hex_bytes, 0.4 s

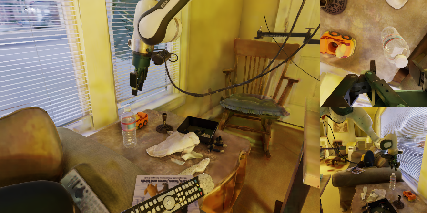R -101 282 808, -18 98 5, -27 -1 -96, 56. Camera 544, -1 40 91, 100 1 0

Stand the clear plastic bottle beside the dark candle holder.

7508F386C8137EF8185CE
